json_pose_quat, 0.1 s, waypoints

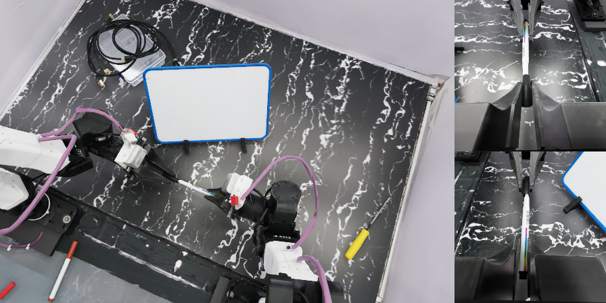R 192 -86 80, -1 99 -16, 100 1 0, 9. L 189 24 85, 0 -99 -16, -100 0 2, 13. Camera 84 -164 822, 28 11 -95, 39 -92 1
{"right": {"position": [0.192, -0.086, 0.080], "rotation": [0.459, -0.538, -0.540, -0.455], "gripper": 0.009}, "left": {"position": [0.189, 0.024, 0.085], "rotation": [0.462, 0.544, -0.534, 0.453], "gripper": 0.013}}

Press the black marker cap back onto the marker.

{"right": {"position": [0.191, -0.086, 0.079], "rotation": [0.461, -0.540, -0.539, -0.454], "gripper": 0.000}, "left": {"position": [0.190, 0.004, 0.087], "rotation": [0.462, 0.545, -0.531, 0.455], "gripper": 0.000}}
